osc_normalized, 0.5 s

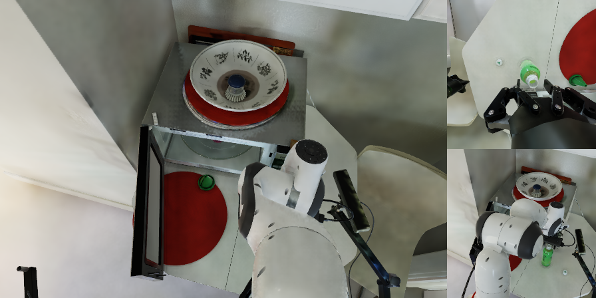R 497 -238 197, 0 0 -100, 34 94 0, 62. Camera 252 -11 1028, 49 -7 -87, -13 -99 0

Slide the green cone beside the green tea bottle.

[0.014, 0.027, 0.195, 0.000, 0.000, 0.000, -0.48]
